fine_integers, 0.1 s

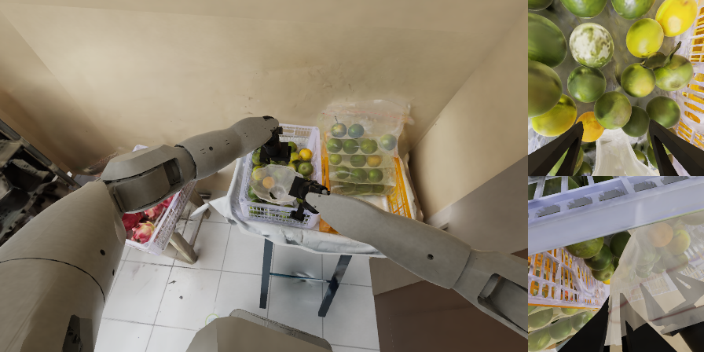R 588 73 159, 59 23 -77, -5 97 25, 8. L 697 185 118, 13 -21 -97, 13 -97 22, 71. Base. Head 17 57. Camera 137 77 888, 52 16 -84, 29 -96 0
58755,7292,15936,421,24822,3358,847,69652,18495,11817,29106,2085,1739,7107,0,0,0,3036,9971

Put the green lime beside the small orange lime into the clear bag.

58867,7301,16139,451,24830,3412,0,69711,19077,10964,29115,2326,1596,7176,-4,-7,4,3036,9969
